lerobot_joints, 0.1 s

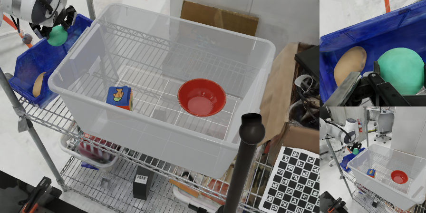R joints 28 49 -6 -72 23 135 128, 733 359 204, 15 29 -94, 88 -47 -1, 55. Camera 158 -296 907, 53 27 -80, 45 -89 0
{"j1.pos": 27.8, "j2.pos": 48.9, "j3.pos": -6.2, "j4.pos": -72.3, "j5.pos": 23.2, "j6.pos": 134.6, "j7.pos": 127.8, "grip.pos": 62}

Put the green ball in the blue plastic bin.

{"j1.pos": 28.8, "j2.pos": 50.5, "j3.pos": -7.0, "j4.pos": -71.0, "j5.pos": 22.0, "j6.pos": 134.6, "j7.pos": 129.5, "grip.pos": 16}
